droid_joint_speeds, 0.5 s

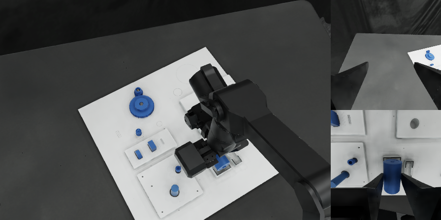R joints 9 111 84 -63 0 -6, 353 -196 62, 0 0 -100, 26 -97 0, 31. L joints 0 70 74 -44 1 0, 354 252 291, 78 -1 -63, -1 -100 0, 86. Camera 156 -34 759, 43 -11 -90, -26 -97 -1

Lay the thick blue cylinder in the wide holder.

[0.00, 0.01, -0.04, 0.05, 0.00, 0.00, 0.69, 0.00, 0.00, 0.00, 0.00, 0.00, 0.00, 0.00]
